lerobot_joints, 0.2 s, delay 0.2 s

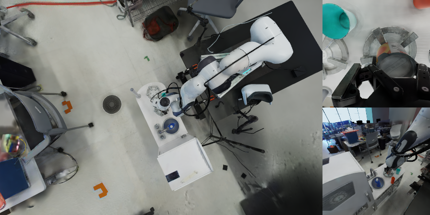R joints 8 87 -4 -73 13 165 -8, 634 46 51, 8 1 -100, -6 100 1, 65. Camera 683 155 1511, -3 -8 -100, -92 40 0
{"j1.pos": 8.0, "j2.pos": 87.2, "j3.pos": -3.8, "j4.pos": -72.8, "j5.pos": 12.8, "j6.pos": 164.7, "j7.pos": -8.0, "grip.pos": 74}

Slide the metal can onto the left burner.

{"j1.pos": 9.3, "j2.pos": 87.9, "j3.pos": -5.1, "j4.pos": -71.6, "j5.pos": 14.3, "j6.pos": 164.2, "j7.pos": -7.2, "grip.pos": 29}
